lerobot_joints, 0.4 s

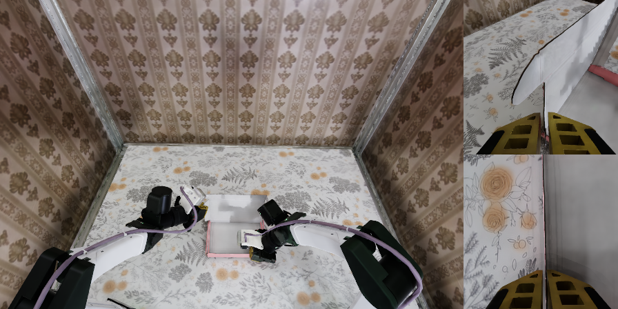R joints 36 99 50 -26 -27 -51, 221 -54 26, -8 51 -86, 100 2 -8, 1. L joints -18 81 35 14 29 15, 336 112 129, 55 -69 -47, -77 -64 4, 2. Camera -81 7 856, 67 2 -74, 3 -100 0
{"right_j1.pos": 35.8, "right_j2.pos": 98.7, "right_j3.pos": 49.9, "right_j4.pos": -25.8, "right_j5.pos": -27.4, "right_j6.pos": -50.8, "right_grip.pos": 1, "left_j1.pos": -18.0, "left_j2.pos": 81.1, "left_j3.pos": 34.6, "left_j4.pos": 14.4, "left_j5.pos": 28.6, "left_j6.pos": 15.1, "left_grip.pos": 2}

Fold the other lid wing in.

{"right_j1.pos": 36.0, "right_j2.pos": 98.4, "right_j3.pos": 49.9, "right_j4.pos": -25.8, "right_j5.pos": -26.5, "right_j6.pos": -50.6, "right_grip.pos": 0, "left_j1.pos": -33.0, "left_j2.pos": 78.5, "left_j3.pos": 26.1, "left_j4.pos": 28.6, "left_j5.pos": -4.8, "left_j6.pos": -1.1, "left_grip.pos": 0}
